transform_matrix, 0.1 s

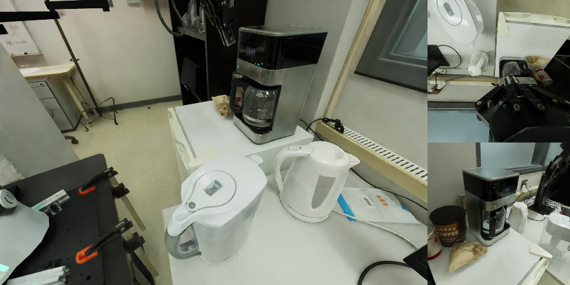R 572 12 356, 38 -4 -92, 11 99 0, 9. Camera 294 -375 414, 41 68 -61, 85 -53 -2
matrix: -0.918 0.107 0.381 0.572 0.100 0.994 -0.038 0.012 -0.383 0.003 -0.924 0.356; gripper: 0.009

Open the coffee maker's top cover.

matrix: -0.893 0.122 0.434 0.607 0.109 0.992 -0.055 0.030 -0.437 -0.002 -0.899 0.355; gripper: 0.000
